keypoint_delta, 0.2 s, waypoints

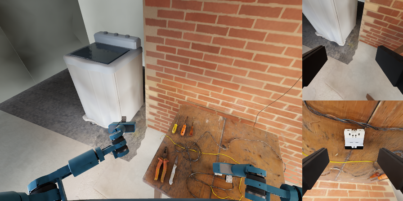R 380 780 342, 5 90 42, -99 0 13, 72. L -162 725 608, -2 64 77, 100 0 3, 72. Base. Camera 847, 0 65 76, 100 0 0

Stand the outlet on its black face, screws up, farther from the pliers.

R499501500492500502509500500 L500500500495500500504500500 B500500500
